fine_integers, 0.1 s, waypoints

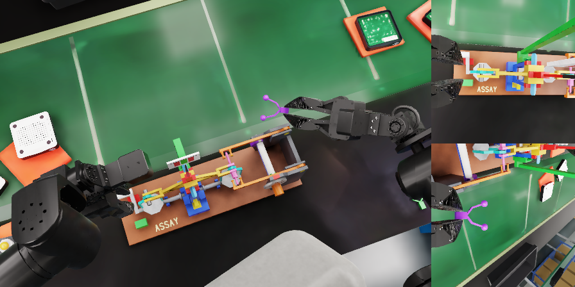R 442 -233 200, 57 59 -57, 82 -41 41, 11. L 372 159 182, 0 -25 -97, -100 -2 0, 21. Camera 153 38 1142, 28 -9 -96, -32 -95 0
44219,-23300,19957,-21122,-16317,-13906,1141,37208,15928,18237,21024,-20644,2687,2127

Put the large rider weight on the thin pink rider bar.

43138,-16531,22888,-16732,-24283,-11396,0,37207,15922,18233,21018,-20651,2678,2202
